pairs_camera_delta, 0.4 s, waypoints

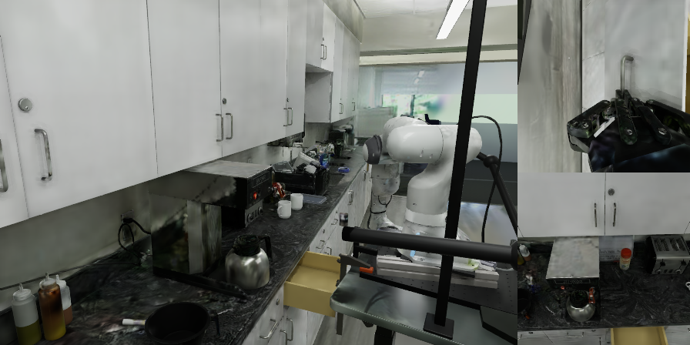R 435 512 1523, -69 71 11, -70 -70 15, 8. Camera 699, 0 -98 -22

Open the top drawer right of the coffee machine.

position x=-2 y=+0 z=+2 rotation rx=+0.3 ry=+0.2 rz=+0.6 grip=+16
